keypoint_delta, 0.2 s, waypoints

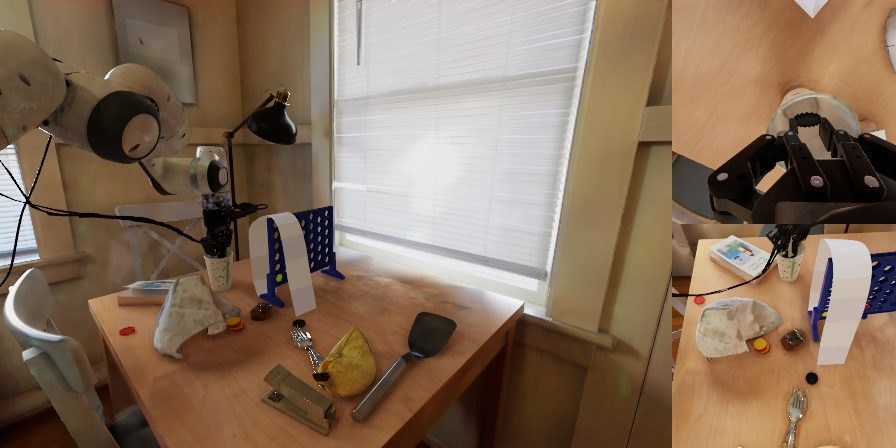R -363 344 971, -1 100 0, -26 0 -97, 30. Camera 434, 0 23 97, 100 0 0

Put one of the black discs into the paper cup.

R500500499503500515496500485
